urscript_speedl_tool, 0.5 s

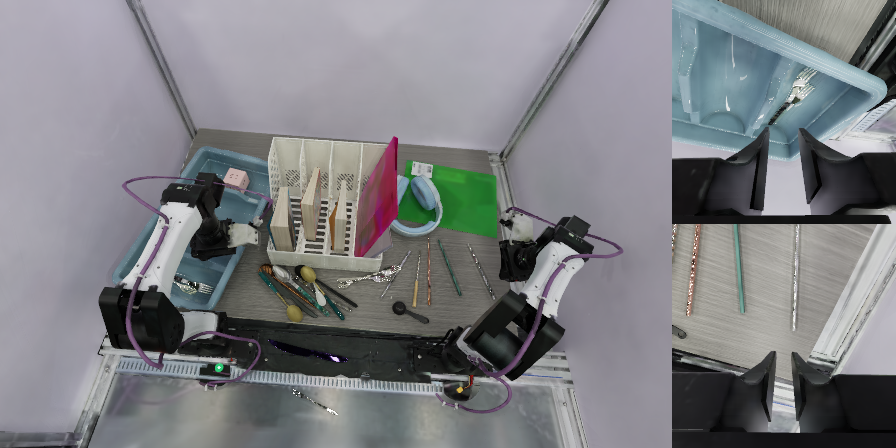R 452 833 355, -10 91 40, 97 1 23, 17. L -318 810 399, -3 100 3, 13 4 -99, 29. Camera 978, 1 86 51, 100 -2 0

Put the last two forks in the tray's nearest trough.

speedl(in_tool([0.000, 0.000, 0.000, 0.00, 0.00, 0.00]), a=5) # right
rq_move(203) # right
speedl(in_tool([0.108, 0.029, -0.018, 0.25, 0.07, 0.06]), a=5) # left
rq_move(176) # left
